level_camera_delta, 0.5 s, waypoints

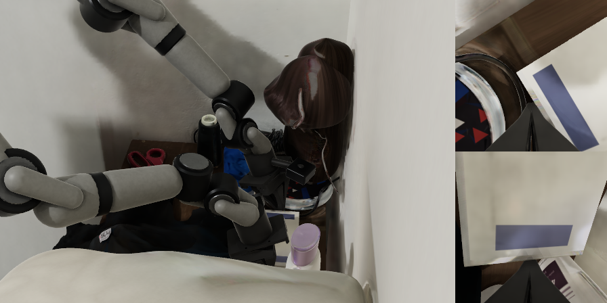R 77 886 859, 32 95 -5, 95 -32 7, 0. L 103 907 1054, 34 92 -20, -60 5 -80, 0. Camera 934, 0 59 81, 100 0 0

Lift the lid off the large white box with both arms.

R497486505502499502500 L497482490497501501500
